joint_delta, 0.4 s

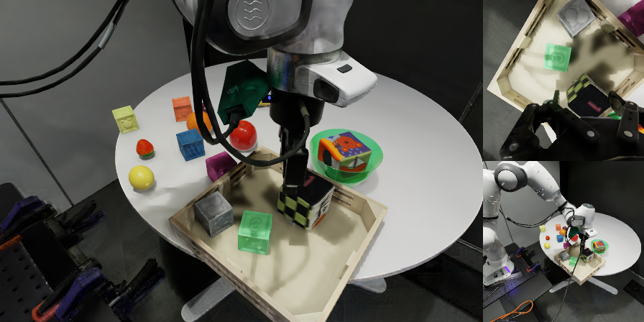R joints -21 23 -7 -120 3 142 24, 512 -273 132, -3 0 -100, 80 60 -2, 80. Camera 210 -436 461, 56 50 -66, 64 -77 -2

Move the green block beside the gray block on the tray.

R499449486392516567541501
